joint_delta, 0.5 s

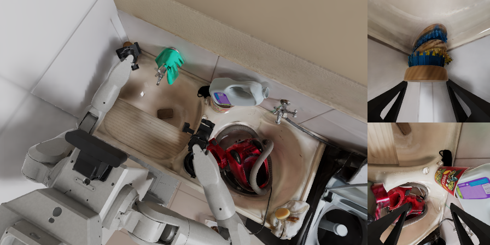R joints -5 -60 19 138 48 -47 78, 450 -247 453, 57 0 -82, 82 3 57, 89. L joints 22 16 -8 -92 -108 -37 86, 680 374 379, 43 51 -75, -77 64 -1, 85. Camera 202 -247 1549, 20 10 -97, 47 -88 0

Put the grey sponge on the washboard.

L452487460382458522554501
